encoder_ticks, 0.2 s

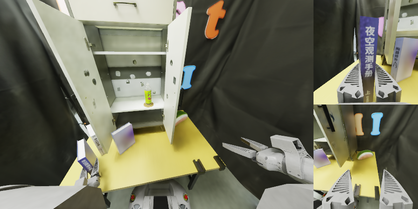R joints -124 -5 61 -150 28 -41 49, 194 -400 343, 84 22 -49, 25 -97 1, 119. L joints 113 -2 -12 -86 -13 -41 8, 197 459 134, 88 46 -10, 46 -89 3, 53. Base. Camera -115 24 765, 86 0 -51, 0 -100 0
640,1987,2740,342,2362,1579,2605,119,3334,2024,1914,1071,1899,1578,2141,53,0,0,2048

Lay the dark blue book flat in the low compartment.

640,1987,2740,342,2362,1579,2605,119,3355,2008,1931,1078,1900,1539,2131,13,0,0,2048
